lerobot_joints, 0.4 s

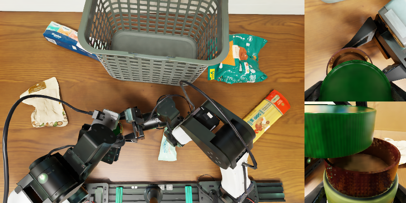R joints 42 122 38 78 -61 -5, 201 126 103, -22 97 -6, 98 22 1, 66. L joints -46 44 43 -56 -14 -19, 176 133 177, 56 -20 -80, -36 -93 -2, 65. Camera 61 29 788, 33 -4 -94, -2 -100 3
{"right_j1.pos": 41.9, "right_j2.pos": 122.2, "right_j3.pos": 38.0, "right_j4.pos": 78.3, "right_j5.pos": -61.0, "right_j6.pos": -4.7, "right_grip.pos": 62, "left_j1.pos": -46.3, "left_j2.pos": 43.8, "left_j3.pos": 43.0, "left_j4.pos": -55.8, "left_j5.pos": -13.5, "left_j6.pos": -19.3, "left_grip.pos": 60}

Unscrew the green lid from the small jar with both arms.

{"right_j1.pos": 42.6, "right_j2.pos": 122.3, "right_j3.pos": 37.9, "right_j4.pos": 77.2, "right_j5.pos": -63.5, "right_j6.pos": -4.9, "right_grip.pos": 24, "left_j1.pos": -46.7, "left_j2.pos": 44.2, "left_j3.pos": 44.7, "left_j4.pos": -55.2, "left_j5.pos": -15.5, "left_j6.pos": -20.0, "left_grip.pos": 22}
